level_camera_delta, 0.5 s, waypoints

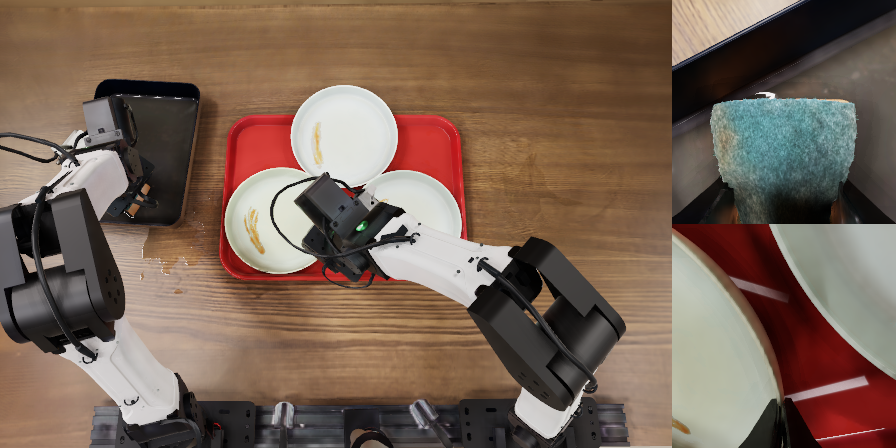R -22 880 244, -28 94 19, 77 34 -54, 3. L -378 886 358, -40 89 22, 50 1 86, 43. Camera 907, -1 95 31, 100 1 0

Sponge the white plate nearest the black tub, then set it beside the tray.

R500500500500500500497 L511444496500502500457
